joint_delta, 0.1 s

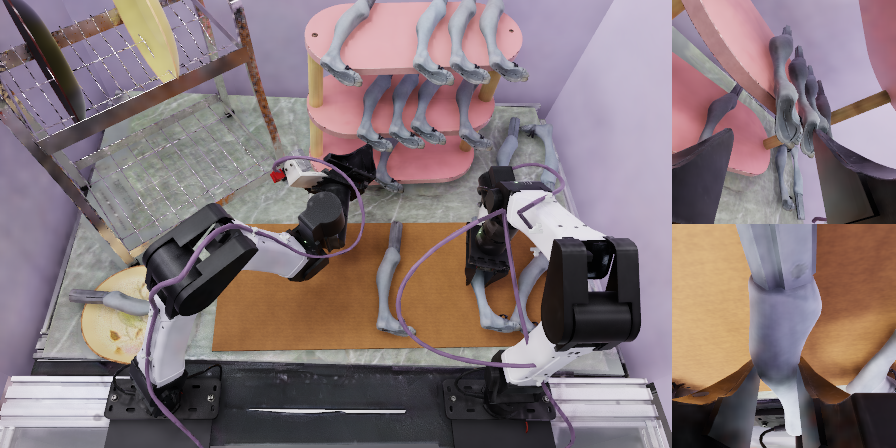R joints 1 91 55 -53 0 11, 229 -291 49, 2 0 -100, -17 -99 0, 29. L joints -50 116 58 67 -44 -54, 417 -40 199, 99 -10 11, -15 -48 87, 67. Camera -184 19 944, 52 -2 -86, 0 -100 3

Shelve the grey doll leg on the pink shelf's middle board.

R520484568425498543471 L462462433550461497501
